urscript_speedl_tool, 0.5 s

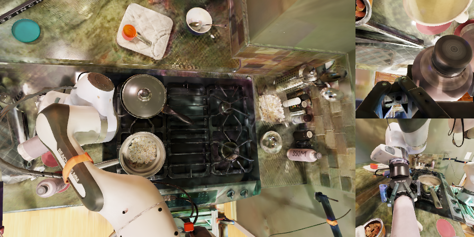R -269 760 26, -53 76 -37, 53 -5 -84, 65. Camera 929, 22 96 14, 97 -23 0

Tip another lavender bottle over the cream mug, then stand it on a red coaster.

speedl(in_tool([0.005, -0.001, 0.028, 0.03, -0.19, 0.01]), a=5)
rq_move(184)
